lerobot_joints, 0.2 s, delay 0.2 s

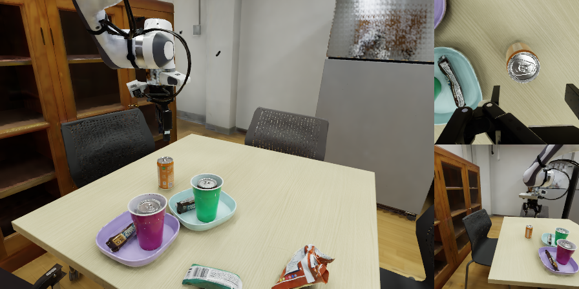R joints 5 35 7 -94 -6 128 58, 672 130 193, 0 -1 -100, 71 70 0, 74. Camera -14 -329 481, 87 34 -36, 38 -93 2
{"j1.pos": 5.4, "j2.pos": 34.8, "j3.pos": 6.6, "j4.pos": -94.2, "j5.pos": -5.8, "j6.pos": 128.0, "j7.pos": 58.1, "grip.pos": 85}

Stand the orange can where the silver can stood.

{"j1.pos": 5.0, "j2.pos": 34.5, "j3.pos": 6.8, "j4.pos": -94.7, "j5.pos": -5.7, "j6.pos": 128.3, "j7.pos": 57.4, "grip.pos": 84}
